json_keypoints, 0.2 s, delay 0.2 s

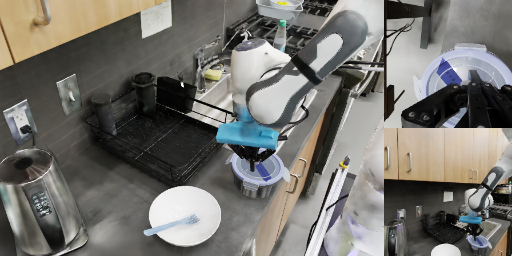R 290 -47 108, -13 -2 -99, 98 14 -13, 0. Camera 107 600 726, 40 -69 -60, -87 -50 0
{"arm": {"points": [305.7, -44.4, 226.6, 279.9, -48.5, 109.0, 299.5, -45.7, 106.3]}}

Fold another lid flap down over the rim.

{"arm": {"points": [299.8, -114.7, 228.6, 282.1, -117.6, 109.6, 301.9, -114.7, 108.2]}}
